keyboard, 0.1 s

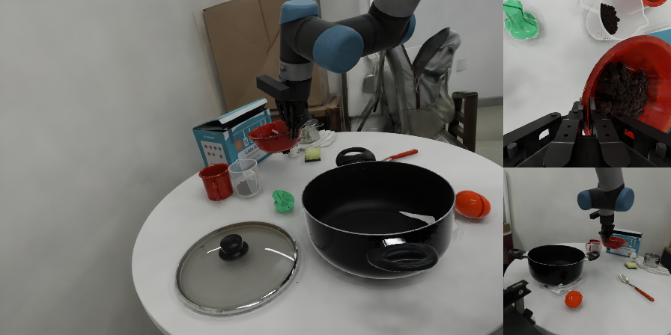R 55 251 752, -16 95 27, -49 -32 81, 4. Camera 405, -9 40 91, 98 21 0

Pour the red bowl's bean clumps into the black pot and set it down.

> d12 r16 s35 k2 l1 x4
